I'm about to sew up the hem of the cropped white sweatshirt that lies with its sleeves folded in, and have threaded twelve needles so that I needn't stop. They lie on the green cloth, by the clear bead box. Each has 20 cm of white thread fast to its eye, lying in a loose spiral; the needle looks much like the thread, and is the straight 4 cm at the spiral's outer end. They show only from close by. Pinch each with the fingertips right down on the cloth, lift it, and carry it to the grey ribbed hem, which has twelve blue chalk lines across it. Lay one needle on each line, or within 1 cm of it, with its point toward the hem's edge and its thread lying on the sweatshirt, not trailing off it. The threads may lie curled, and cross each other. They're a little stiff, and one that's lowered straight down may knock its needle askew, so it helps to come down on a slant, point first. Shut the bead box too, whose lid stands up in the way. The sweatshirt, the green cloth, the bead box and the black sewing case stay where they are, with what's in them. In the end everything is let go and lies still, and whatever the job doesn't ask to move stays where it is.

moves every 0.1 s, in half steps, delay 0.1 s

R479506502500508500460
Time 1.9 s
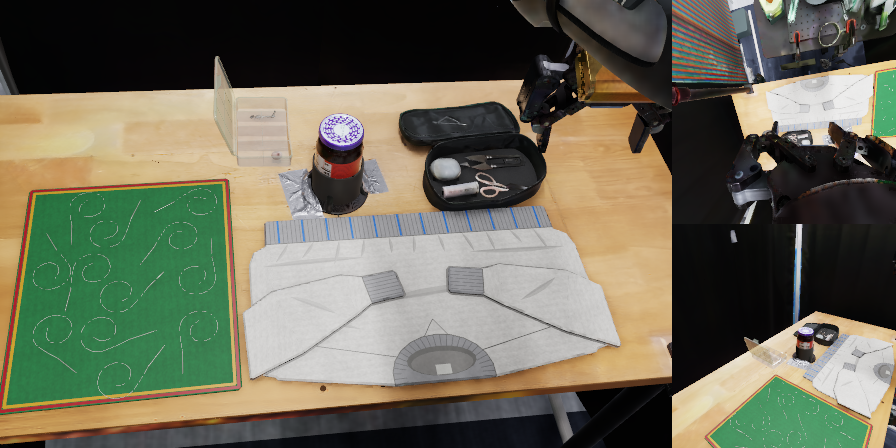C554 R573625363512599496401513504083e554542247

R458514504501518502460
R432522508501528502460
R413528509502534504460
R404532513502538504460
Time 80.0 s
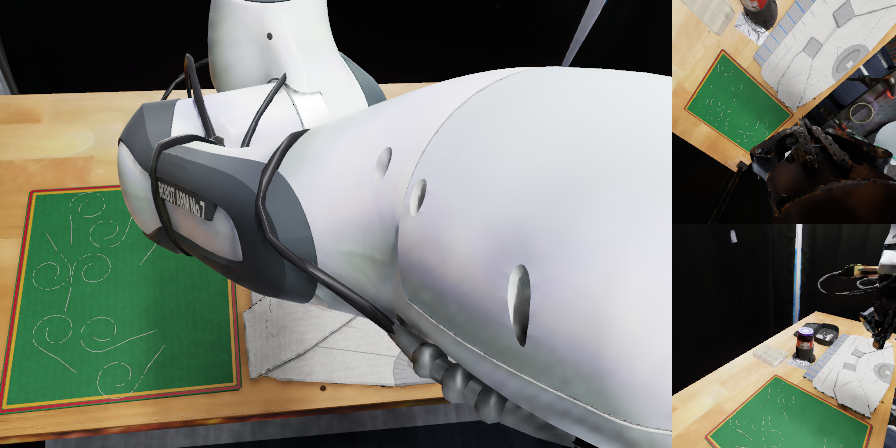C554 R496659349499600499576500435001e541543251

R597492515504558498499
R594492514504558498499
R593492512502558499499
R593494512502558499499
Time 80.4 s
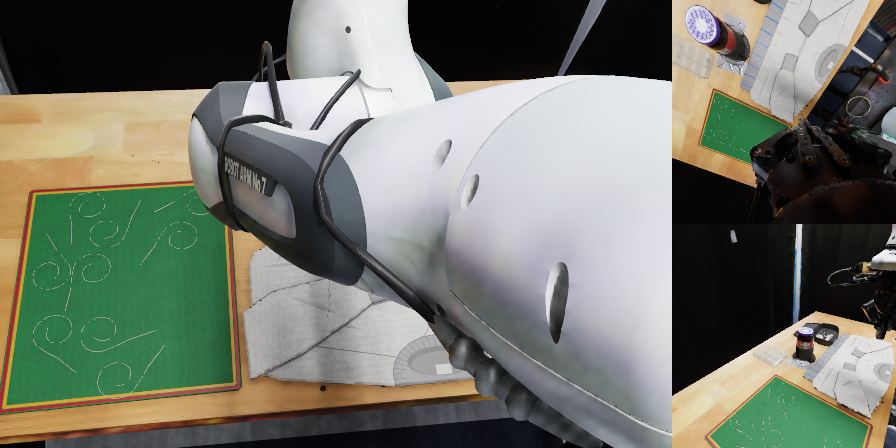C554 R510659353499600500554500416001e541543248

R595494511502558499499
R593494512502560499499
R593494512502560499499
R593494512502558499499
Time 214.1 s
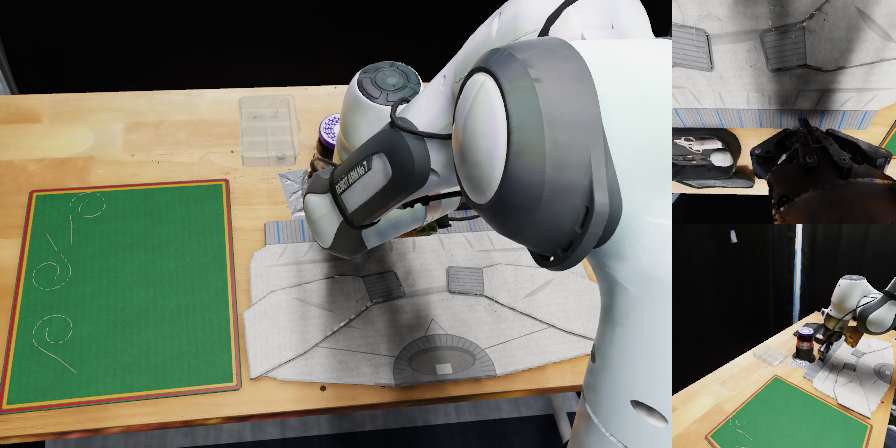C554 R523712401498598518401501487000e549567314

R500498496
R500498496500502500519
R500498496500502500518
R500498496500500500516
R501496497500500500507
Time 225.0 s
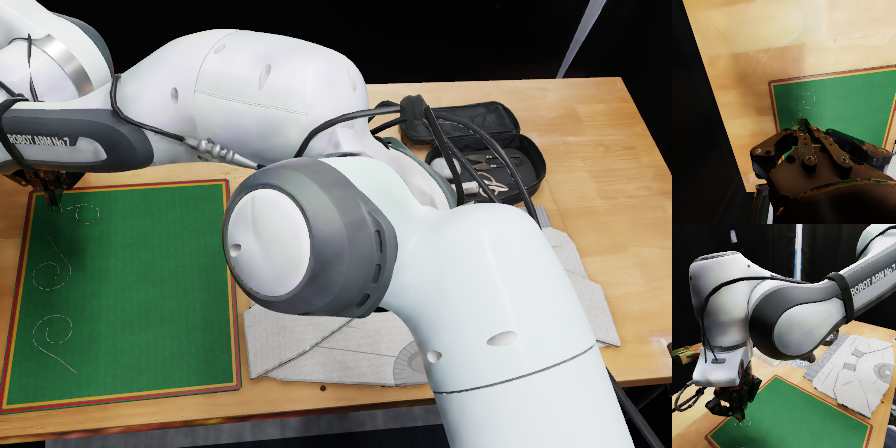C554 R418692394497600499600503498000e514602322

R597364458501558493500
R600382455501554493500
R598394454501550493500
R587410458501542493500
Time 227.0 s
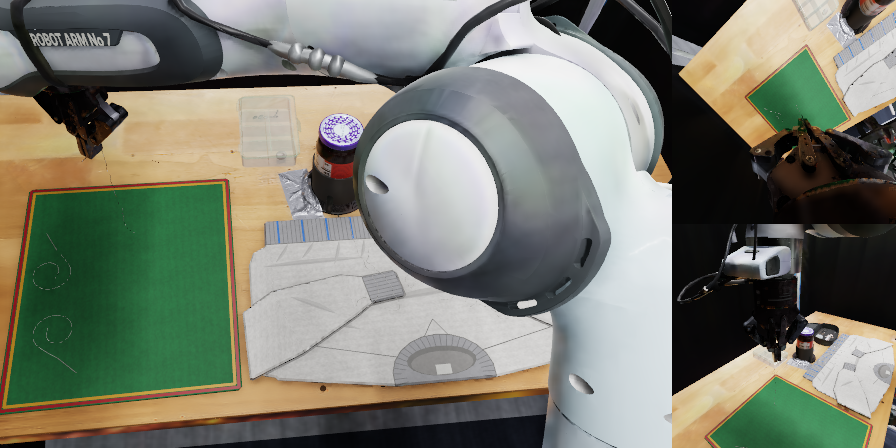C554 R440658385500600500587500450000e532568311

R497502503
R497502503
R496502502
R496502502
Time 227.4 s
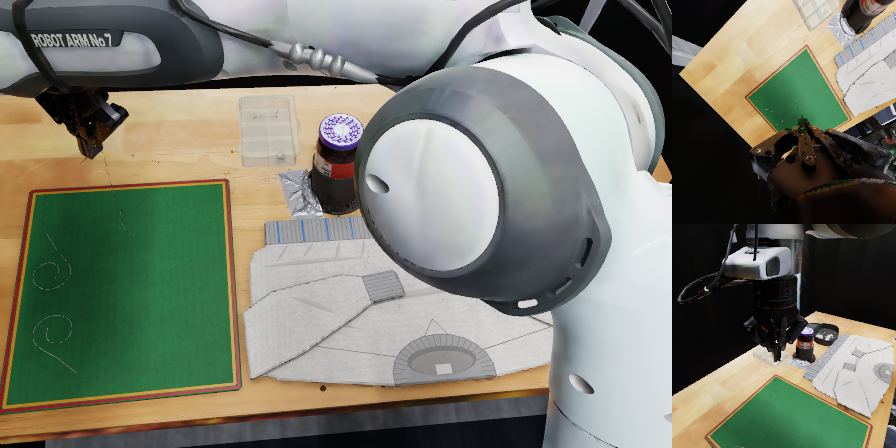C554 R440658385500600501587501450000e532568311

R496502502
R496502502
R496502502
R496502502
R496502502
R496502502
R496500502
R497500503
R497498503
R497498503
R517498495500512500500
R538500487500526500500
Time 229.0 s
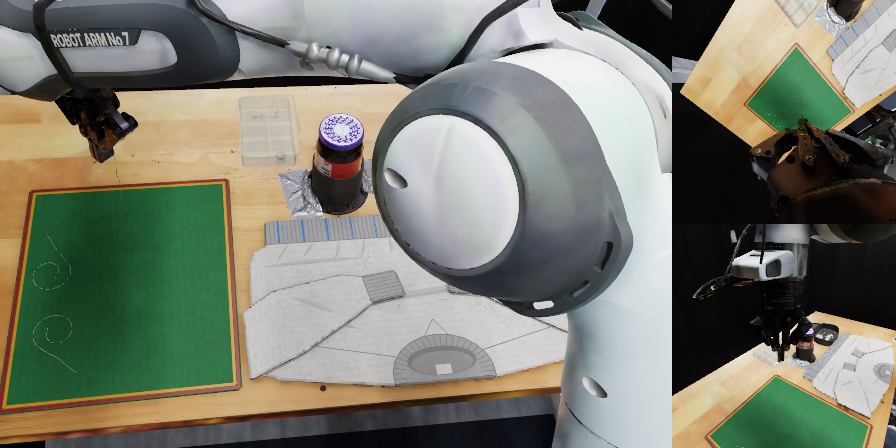C554 R444660384497600499576501435000e535565309

R612492446502558495500
R612492446504560494500
R614494447504560494500
R615496449504560494500
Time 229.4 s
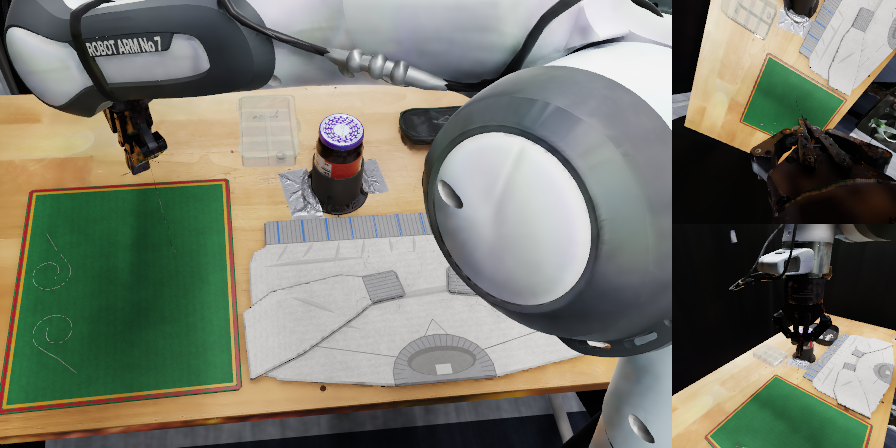C554 R456659379497600499555500417000e540557300

R618496450504560494500
R618496450504560494500
R617496452504560494500
R617494452504562494500
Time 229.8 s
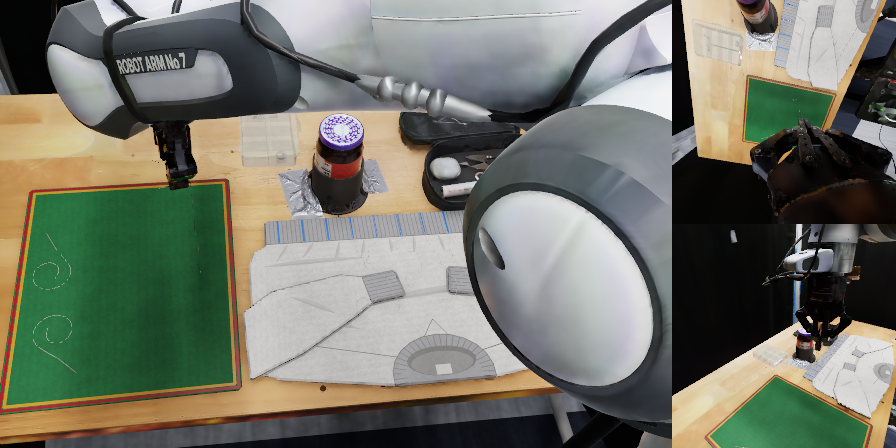C554 R468659374498600498530499404000e542550290

R614494451504562494500
R614494451506562493500
R612494452506560493500
R612494452507560495500
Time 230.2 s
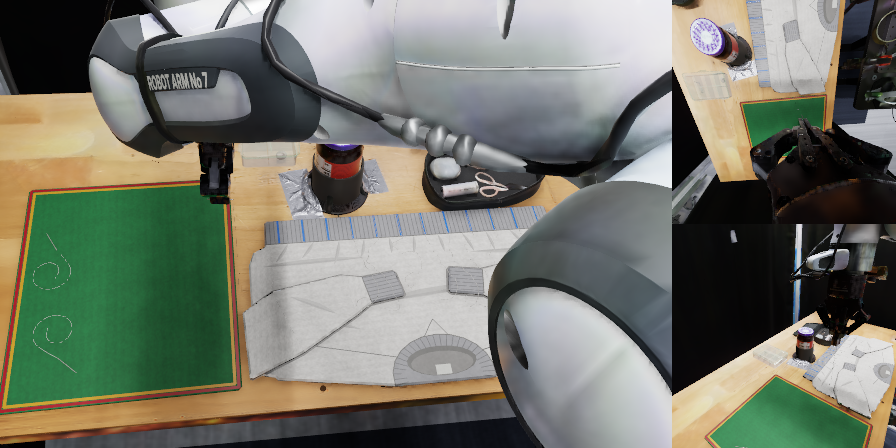C554 R481659369498600498501498400000e543546279

R610494453505562496500
R612496452505562496500
R609496454505562496500
R607498454505560496500
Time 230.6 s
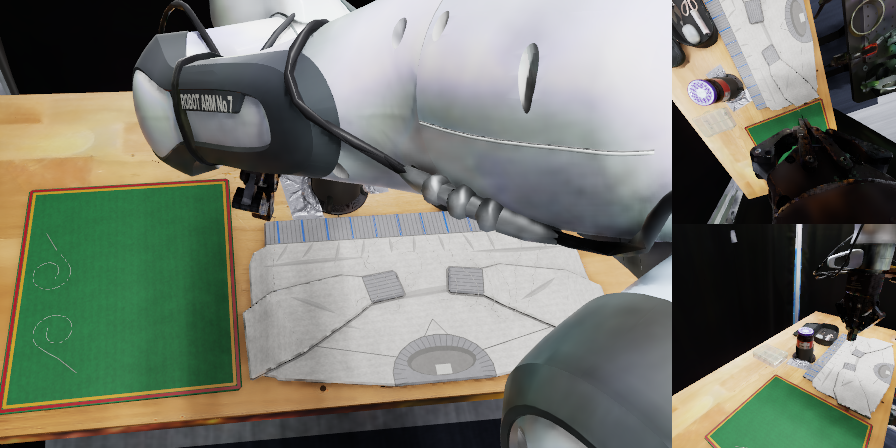C554 R494659365499600498472498404000e543544268

R598502460505560496500
R592508467505562496500
R583516475505562496500
R574522485506562498500
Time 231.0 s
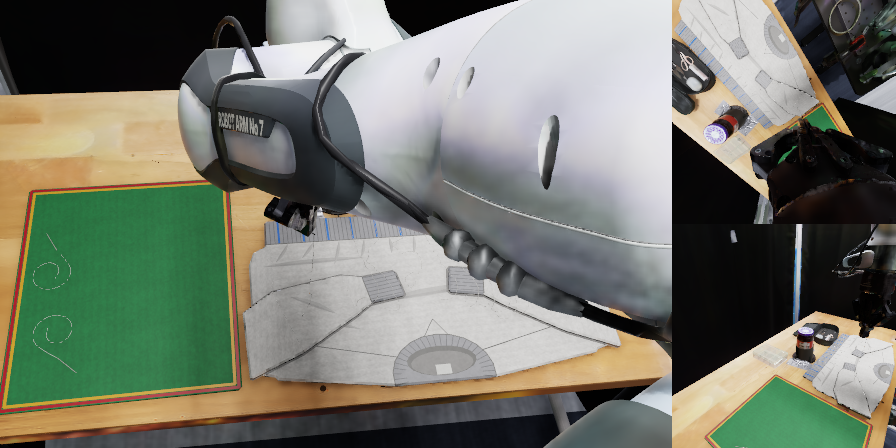C554 R505660361499600499446499416000e542543260

R561532497504562498500
R552540507504560498500
R538552519503560501500
R525564531503560501500
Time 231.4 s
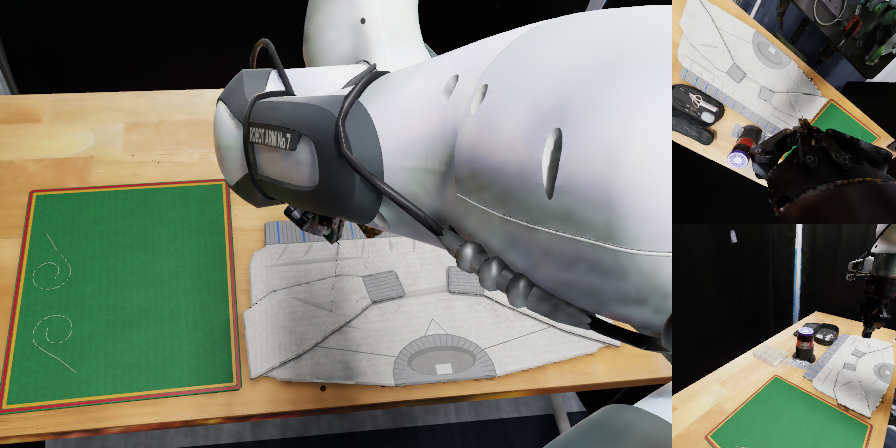C554 R512664362499600501424500435000e542543260

R518574538502560499500
R514580544502558499500
R510582550500550500500
R508582557501544502500
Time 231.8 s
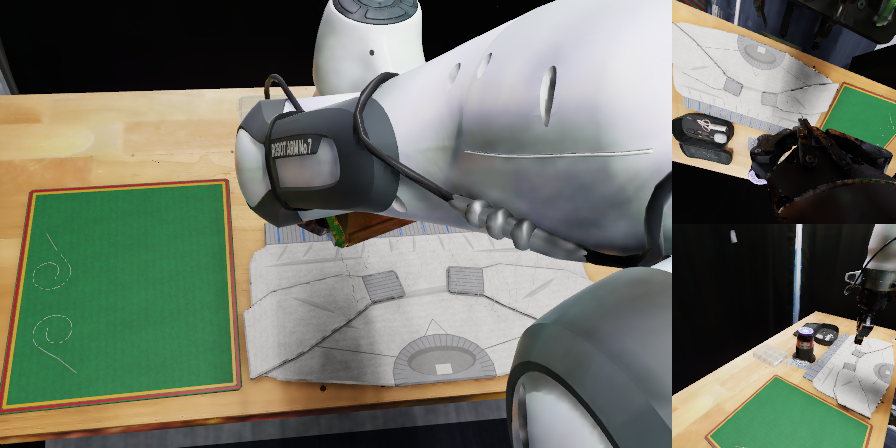C554 R514674368500600504409501460000e544544270

R506582562501536502500
R504584563501530502500
R504584563501526502500
R504586563503524503500
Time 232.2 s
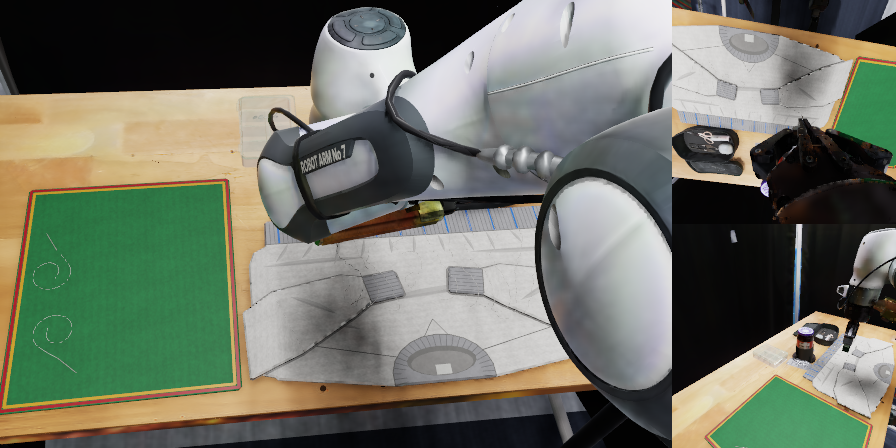C554 R515685376500600506403501476000e550548286

R502584564503520501500
R500584563502516499500
R497578562500512500500
R498568559500508500500
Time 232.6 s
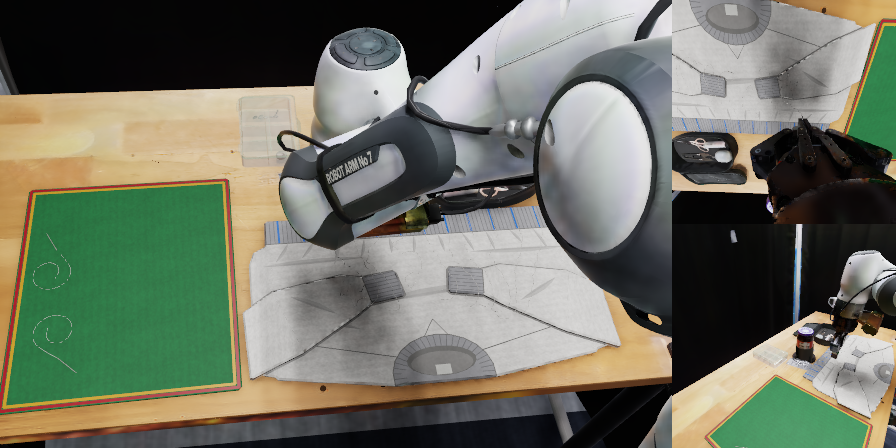C554 R515696385499600508401500485000e554555300

R499556550
R502546542
R504538535
R505532528
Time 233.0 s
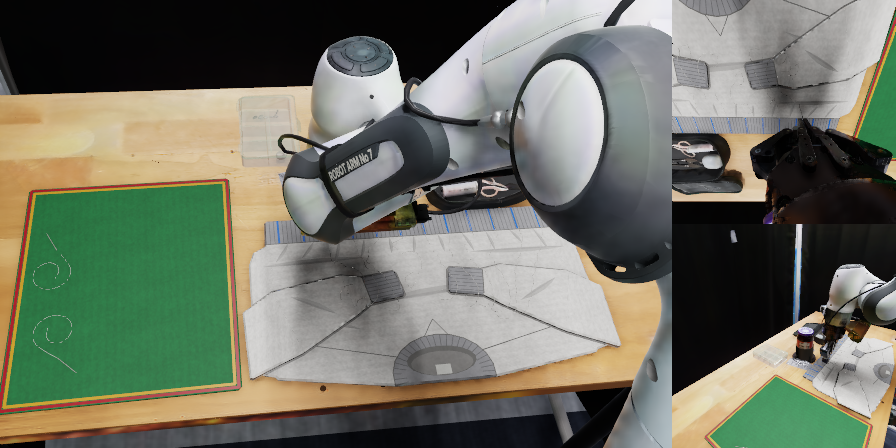C554 R513705392498600508401499487000e555563310

R505526524
R508522519
R508520514
R510520509
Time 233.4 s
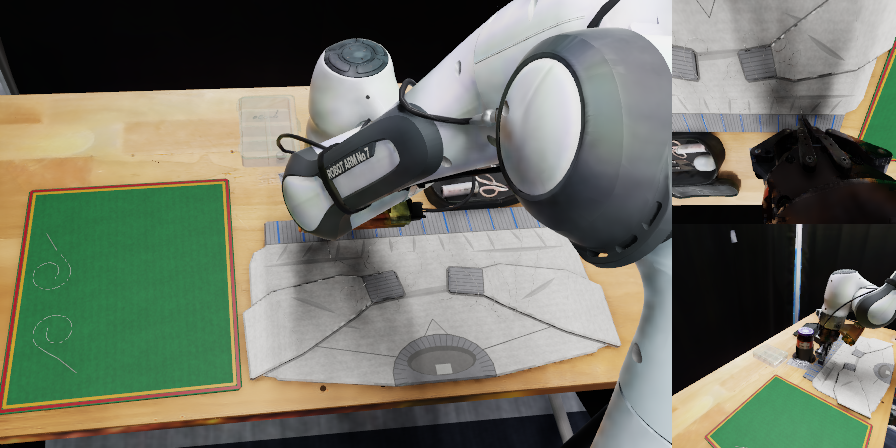C554 R513709396498600508401499487000e555567314

R511522506
R510520504
R510514503
R509508501
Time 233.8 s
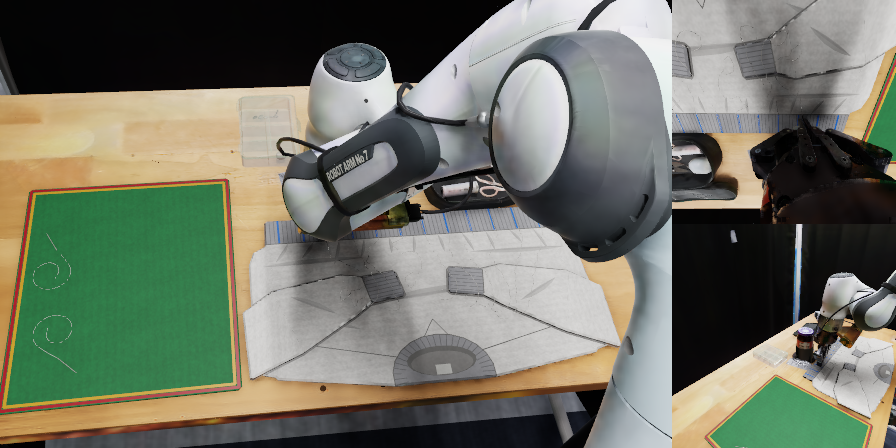C554 R512711397498600507401499487000e555568315

R511504500
R513502499
R510502498
R508500499
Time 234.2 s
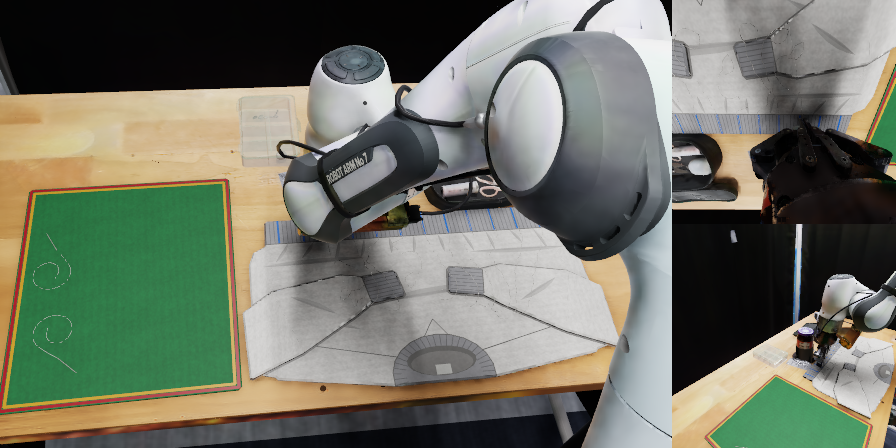C554 R513712397499600508401500487000e554569316

R504498498
hold
hold
hold
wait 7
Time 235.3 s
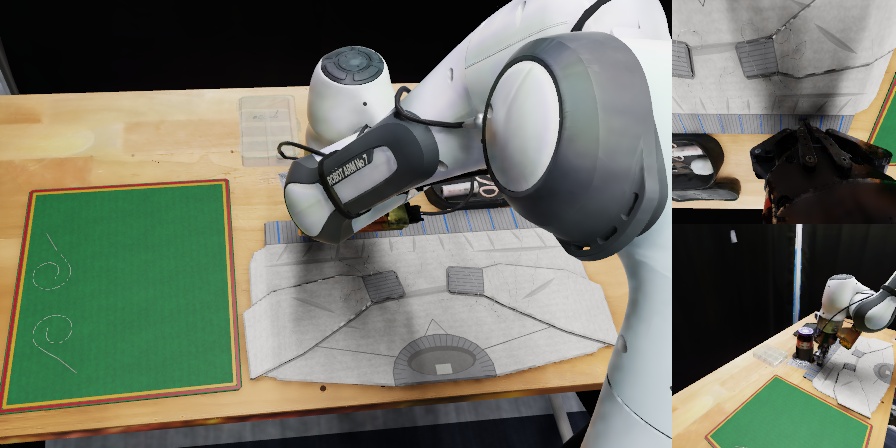C554 R514712397499600508401500488000e554569316

hold
R500500496
R500502496
R500502496
R500502496
R501500497
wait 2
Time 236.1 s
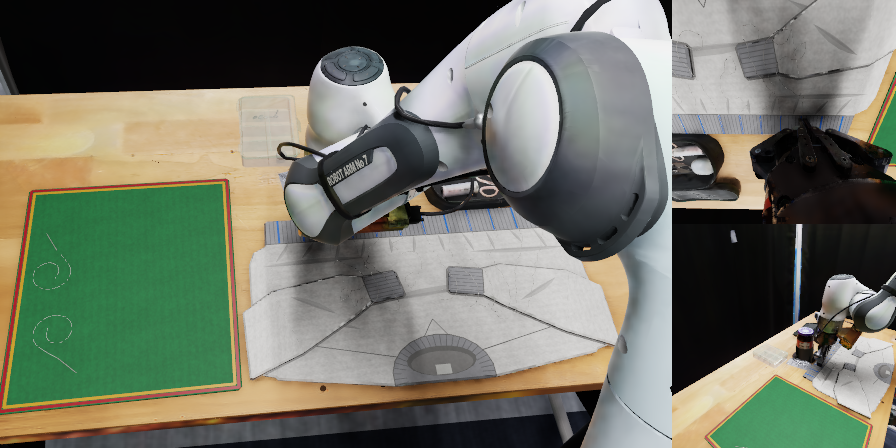C554 R514712397499600508401500487000e554569316

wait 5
R500500500500500500517
R500500500500500500517
R500500500500500500514
R500498500500500500505
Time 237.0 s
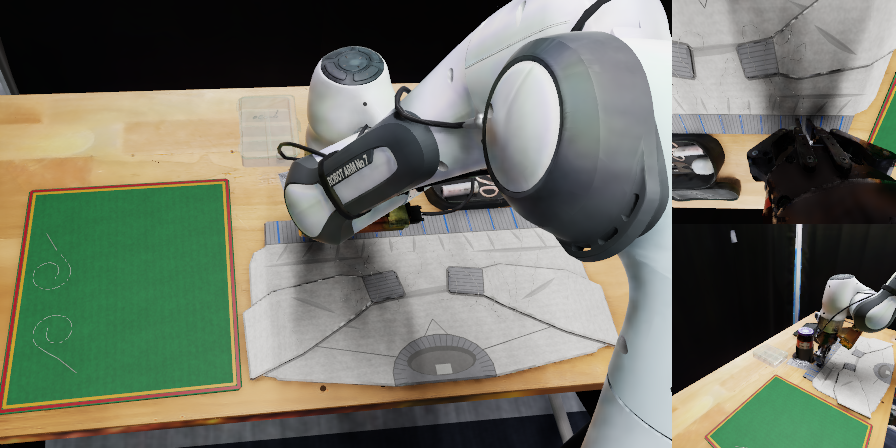C554 R514712397500600508401501487014e554568315

R497478497
R493458494
R465434482496498500500
R436418465491496499500
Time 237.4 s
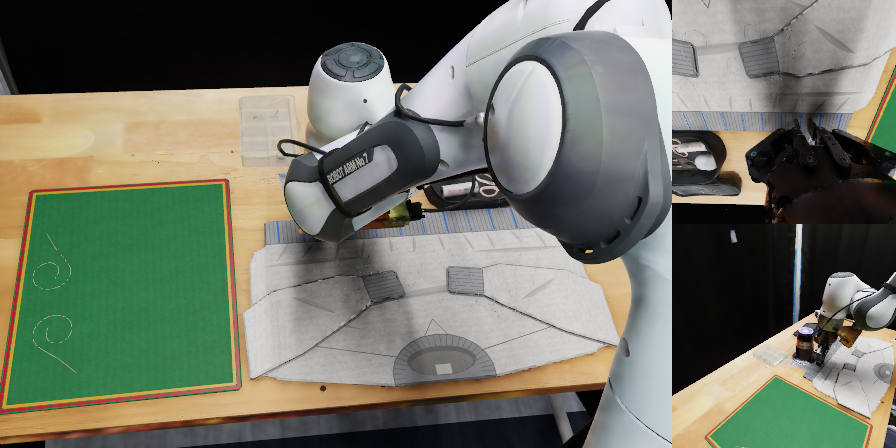C554 R513709397500600509401501487017e554567314

R417414456488494498500
R411414452488492498500
R417426456488492498500
R421438461489494500500
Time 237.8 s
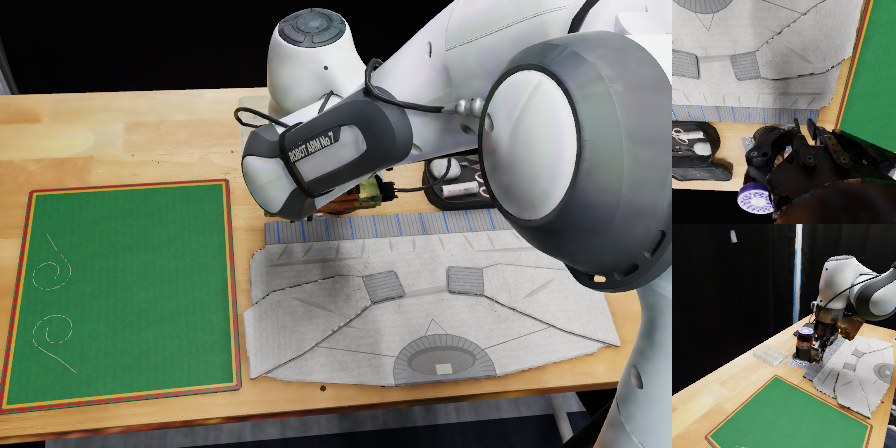C554 R502697393501600506401502485017e550562308

R423452469489492500500
R417462477489492500500
R410474487490490502500
R404484492490490502500
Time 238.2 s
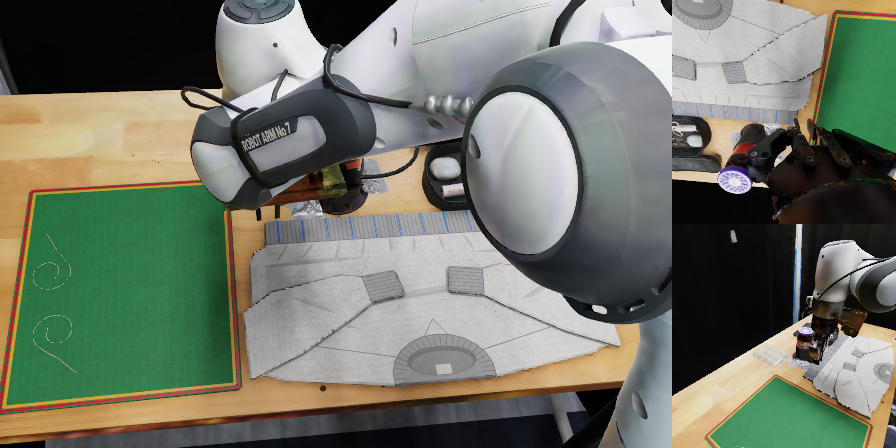C554 R490689388502600504402503480017e546559304

R400498498491488504500
R396514504491488504500
R394528511491488504500
R396536516493486503500
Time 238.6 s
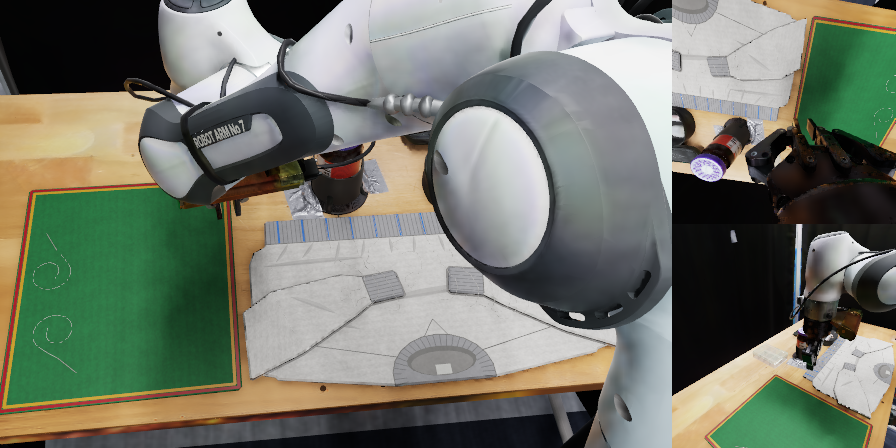C554 R477687385502600503404503473017e542560305

R399540522494486500500
R401542523494486500500
R402542525494486500500
R402542525494486500500
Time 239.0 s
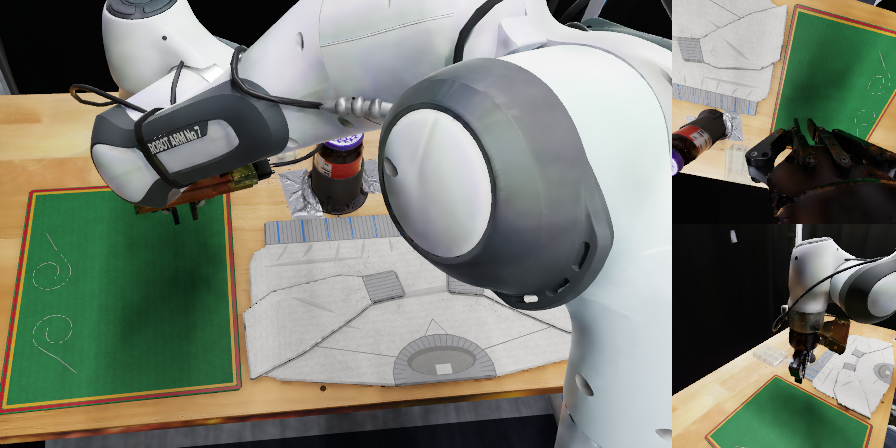C554 R462690385501600502406502465017e536567311

R403544527496484500500
R405544526496484500500
R404544524496484500500
R404546524496484500500
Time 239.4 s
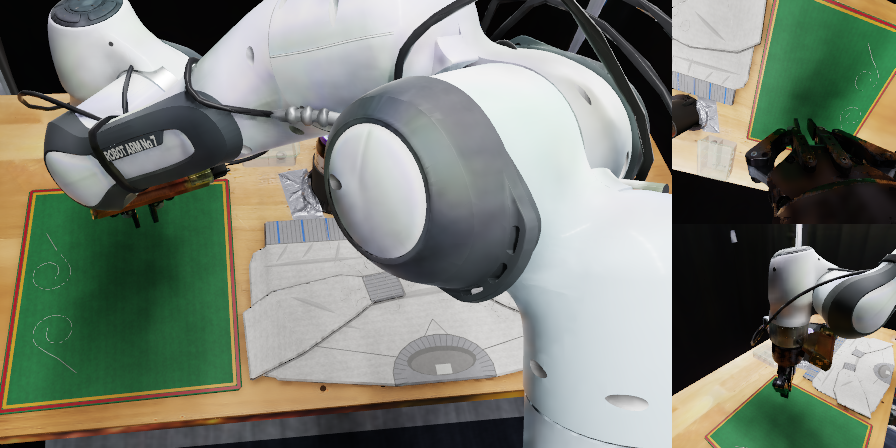C554 R449694386501600502409502458017e529574315

R406546523496482500500
R406548523496482500500
R407548521496480500500
R407550521496480500500
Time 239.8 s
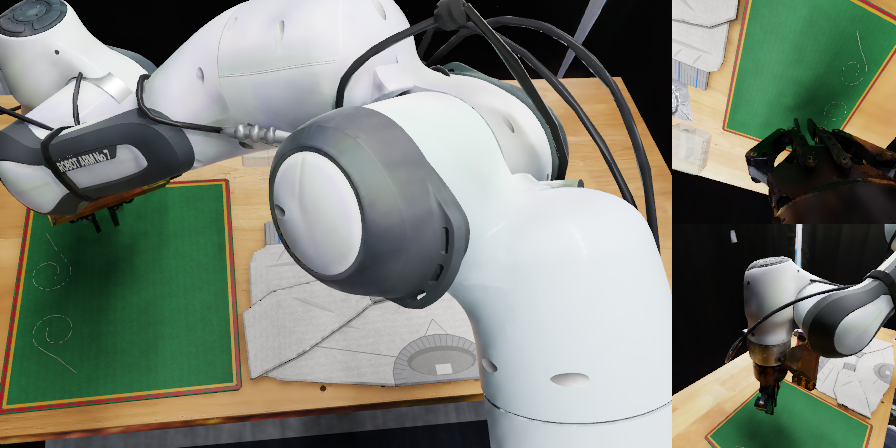C554 R435698386500600503413502451017e521583318

R412550518495482498500
R421548519495484498500
R435546520496486500500
R451546522496488500500
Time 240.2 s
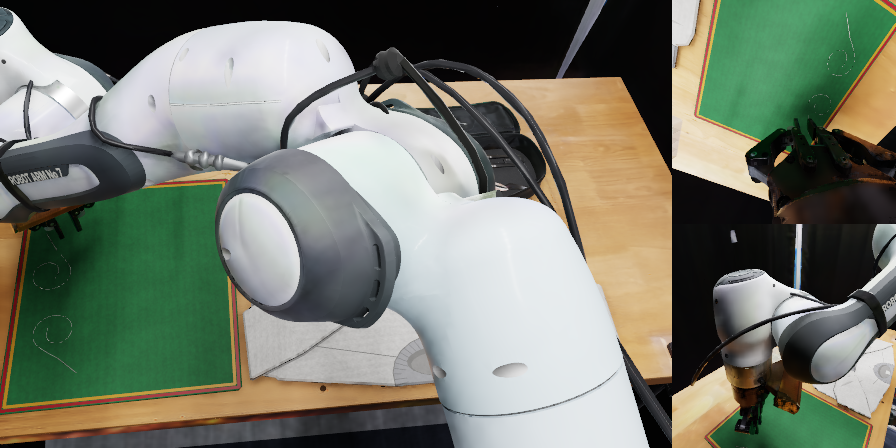C554 R421702385501600502417502444017e513593318

R466548522496492500500
R477546522496494500500
R484542519496494500500
R488538518497494497500
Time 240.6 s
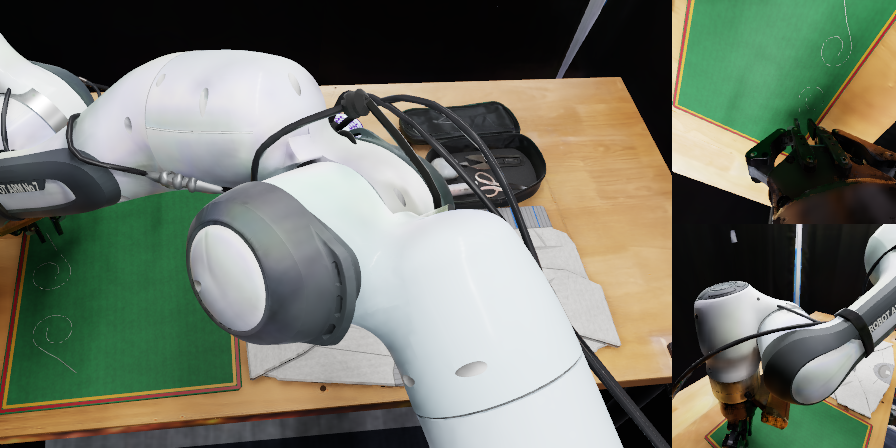C554 R415705386500600502419501442017e508601318

R493538516497496497500
R495538515497496497500
R497540514
R501538513
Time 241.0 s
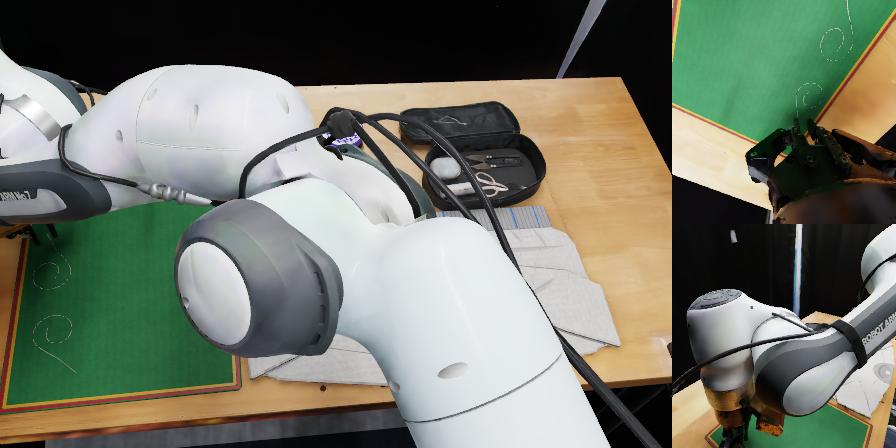C554 R413708386500600502420502441017e506605318

R505534513
R507528512
R510524513
R510522513
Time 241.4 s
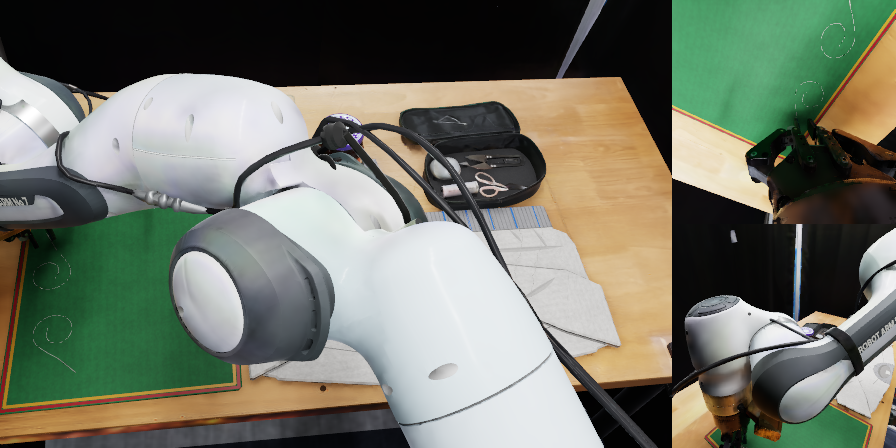C554 R412709386500600502420501440017e505607318

R511522511
R506520510
R502514510
R499504507
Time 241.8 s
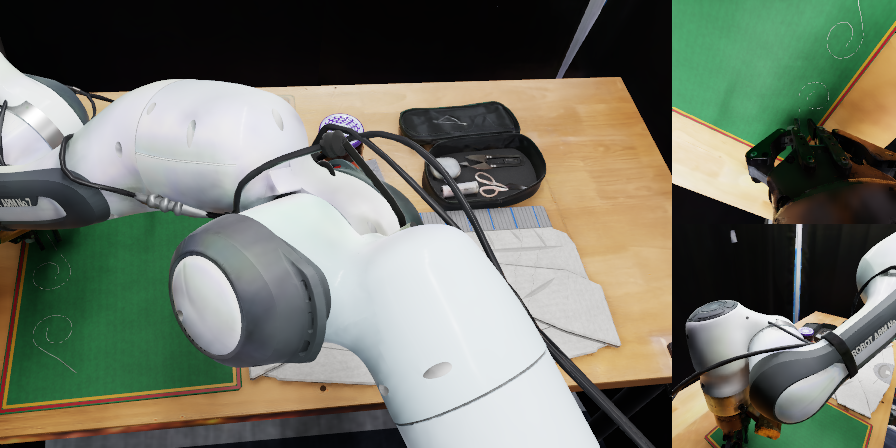C554 R413712387502600501420502440017e504610318

R497498503
R497494499
R499494498
R501496497
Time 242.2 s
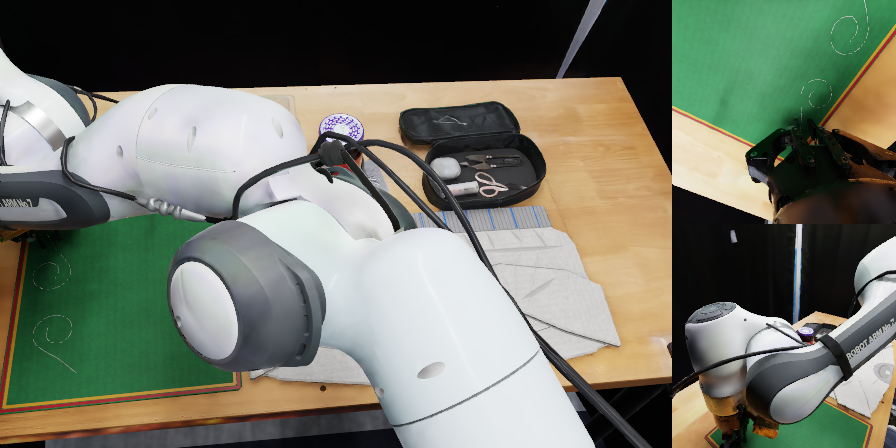C554 R413712388501600501420502439017e504612318

R503498497
R503498497
R503498497
R503498497
R503498497
R503498497
R503498497
R503498497
R503498497
R503498497
R503498497
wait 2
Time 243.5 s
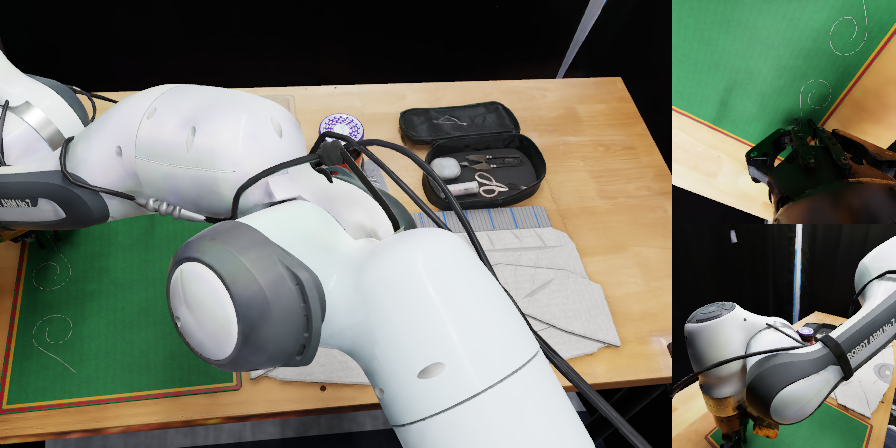C554 R413712388501600501421502439017e504611318

hold
hold
hold
hold
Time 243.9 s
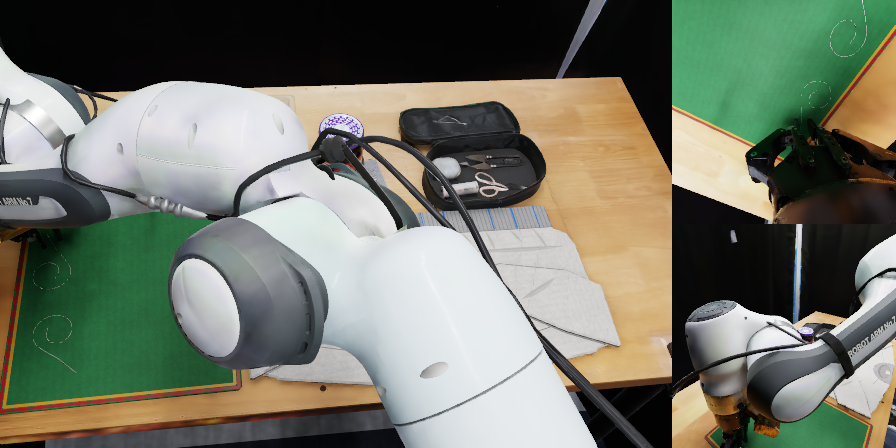C554 R413712388502600501421502439017e504611318

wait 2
R497508503
R497514503
R497520503
R497526503501498502500
R496530506
R495534509
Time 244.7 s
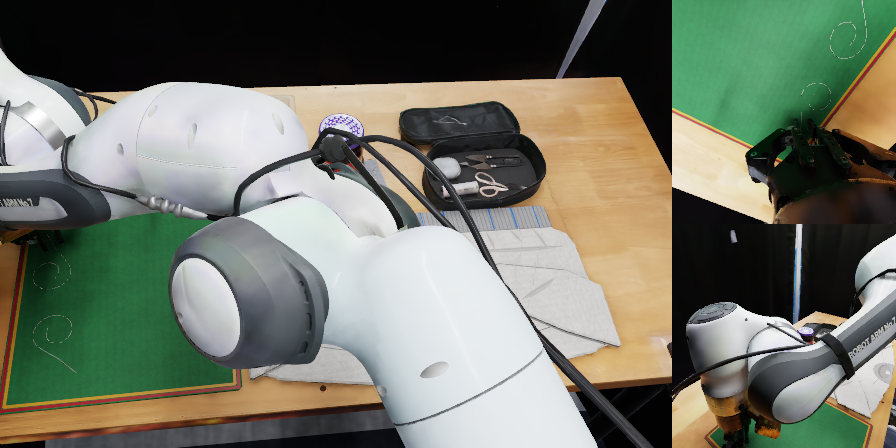C554 R414713387502600500421502439017e504611318

R495528509
R493526509
R493526509502500504483
R493526509502500504483
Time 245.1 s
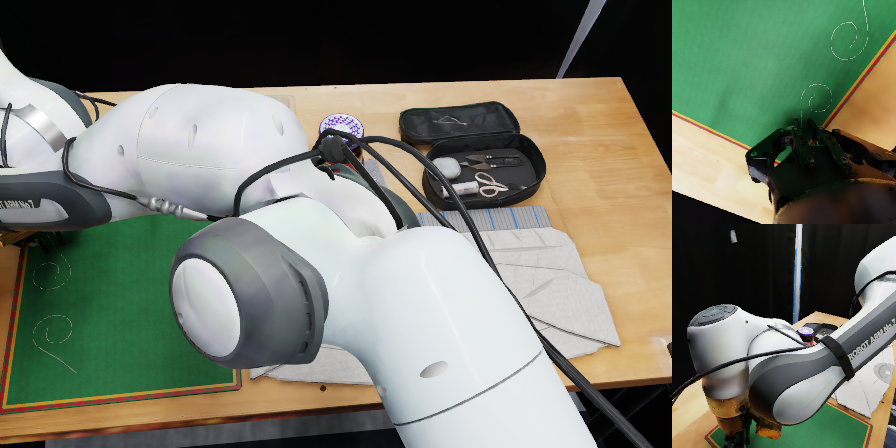C554 R414713387502600500421501439015e504611318

R496526510502500504486
R497526510
R497526508
R497526508
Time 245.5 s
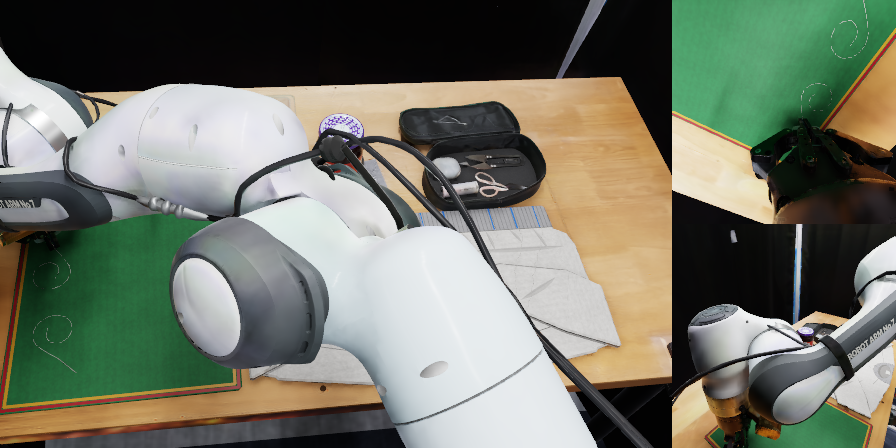C554 R414714387502600500420501439000e504611318

R497526508
R497526508
R497526508
R497526508
R497526508
R496508506
R498490505
R498454505
R497420503501502502500
R504378498500504500499
R516350491499506498500
R539340480498508496500
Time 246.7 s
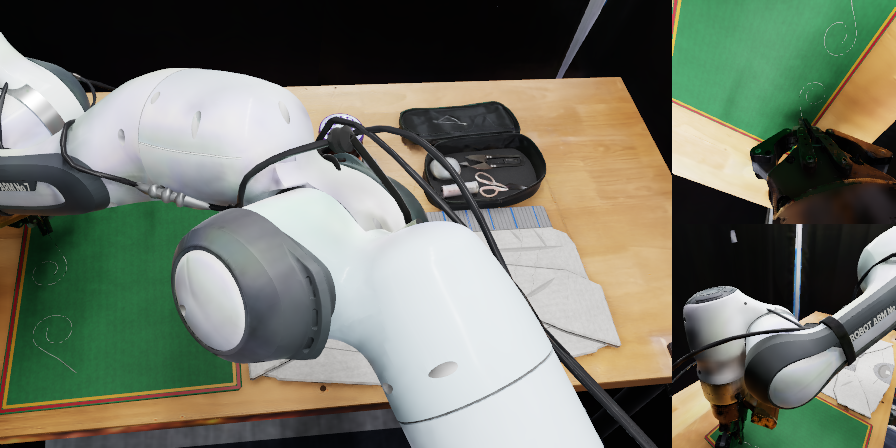C554 R412704389499600501420500440000e506606318

R560342471498508496500
R580354463498508494500
R593366458498508494500
R594382455498508494500
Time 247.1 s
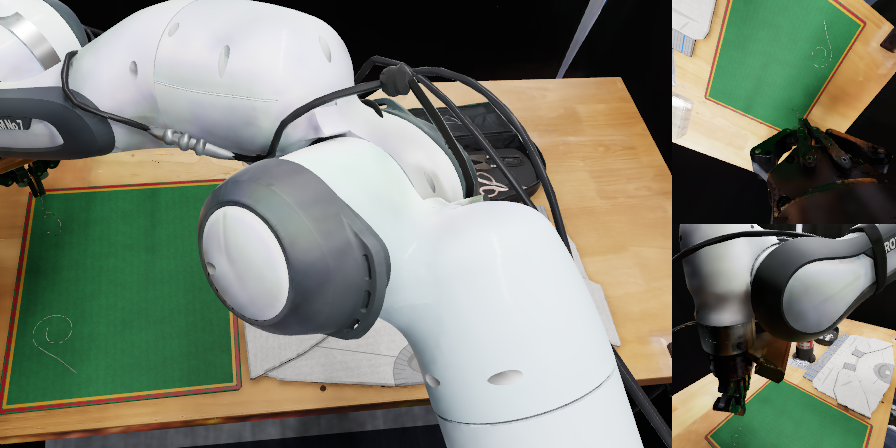C554 R418681388498600501417499444000e512590316

R590394455500508494500
R578410458500508494500
R565422463500506494500
R549438467500504496499
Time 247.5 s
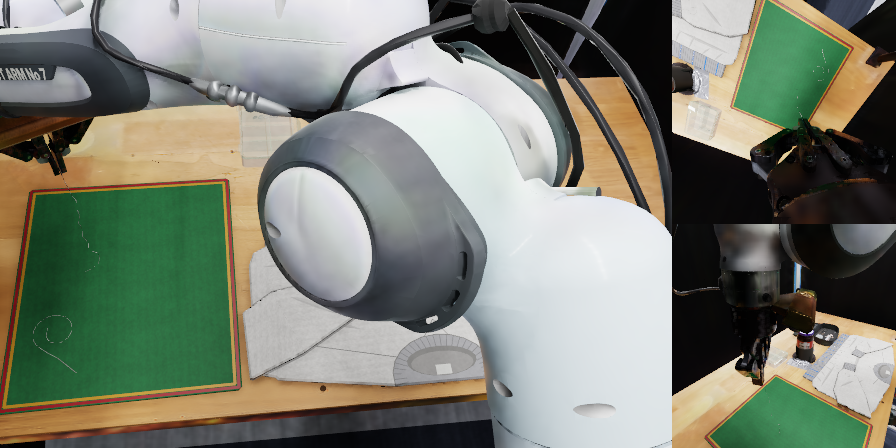C554 R429666385499600501415500447000e521574311

R536450472
R523468478
R513478484
R504486488
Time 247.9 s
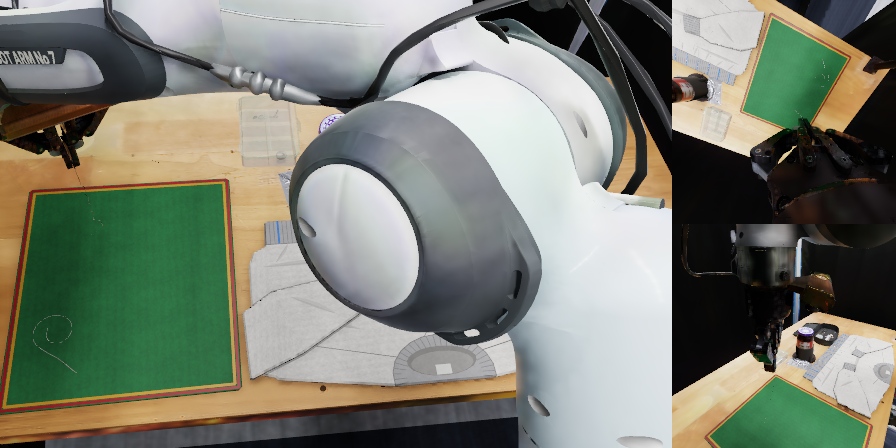C554 R434661382501600501415501448000e525568307

R501488491
R497486493
R498484494
R498484496
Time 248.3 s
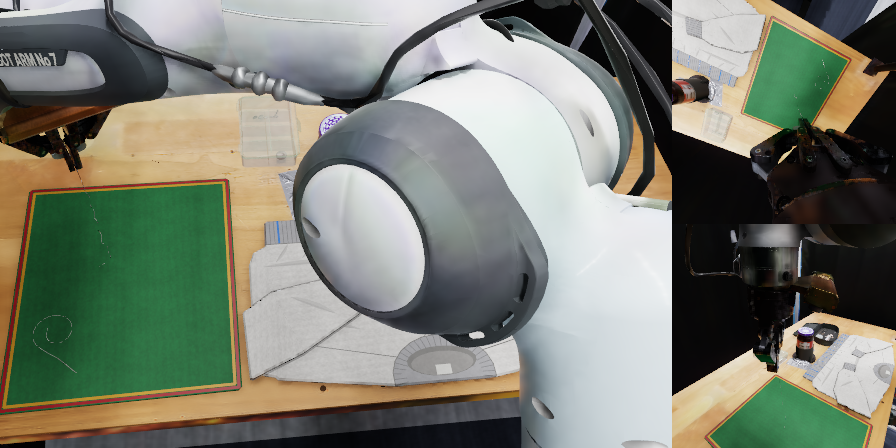C554 R435661382501600501415501448000e525567307

R498488496
R501494497
hold
hold
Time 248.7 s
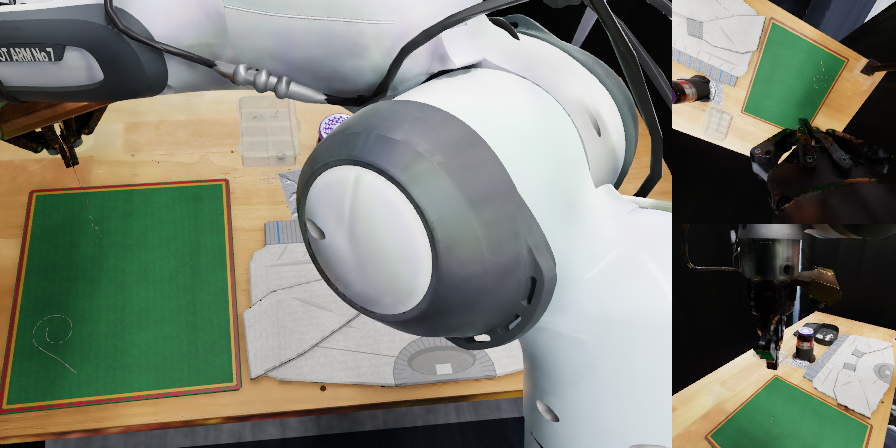C554 R434659381501600501415501448000e526567306

hold
hold
hold
hold
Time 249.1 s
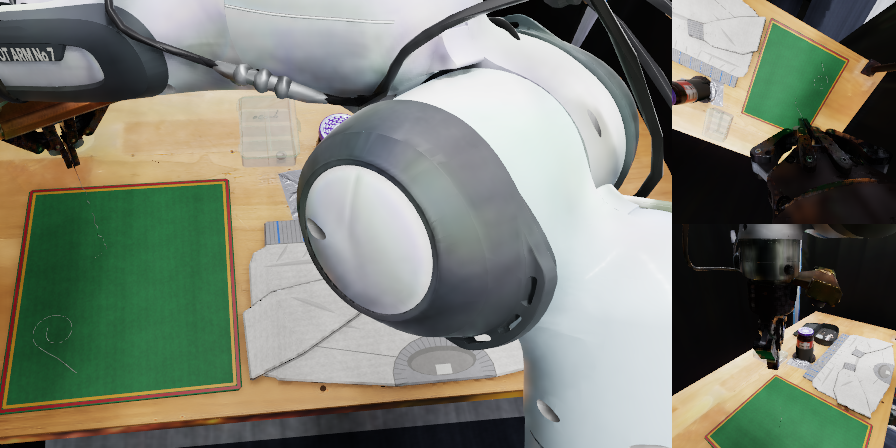C554 R435659381501600501415501448000e526567306

hold
hold
hold
hold
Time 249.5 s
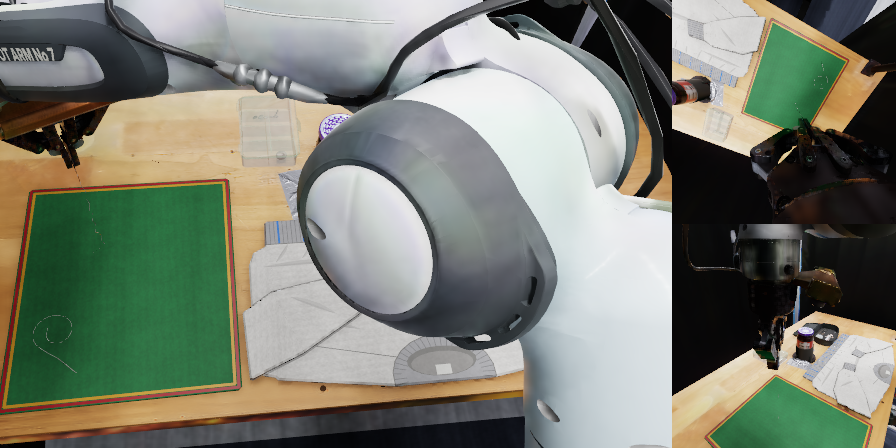C554 R435659381501600501415501448000e526567306

R519502494500504500499
R539502489500506500500
R565500480500508500499
R583496477503508501499
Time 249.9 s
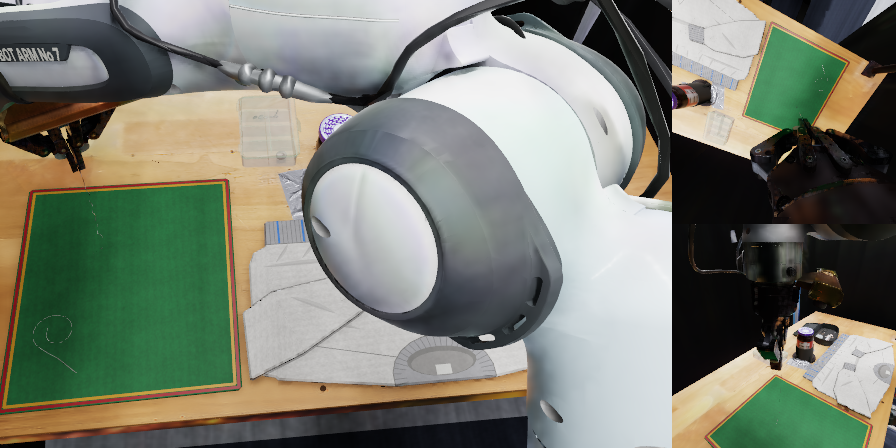C554 R437660380502600499414501450000e527565306

R593492473503508503499
R597492469505508502499
R599492466507506501500
R600492466507506501499
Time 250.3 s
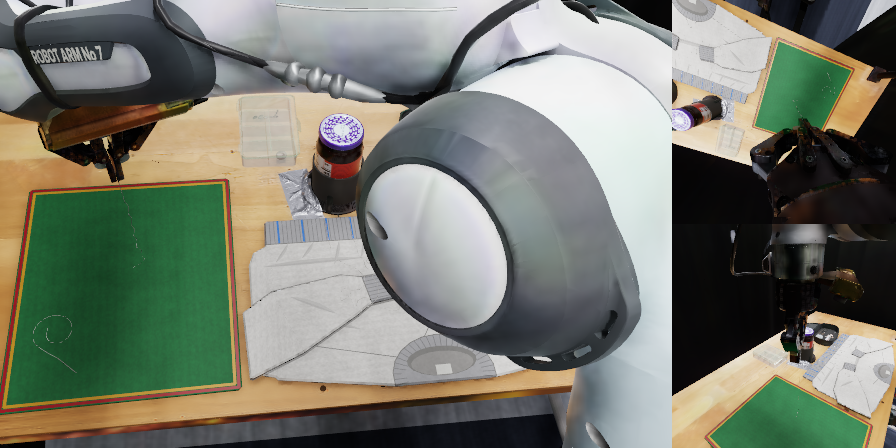C554 R450660377501600497410500456000e533559300

R598492464507504501499
R599492466507504501499
R599490468507504501500
R598490471507504501499
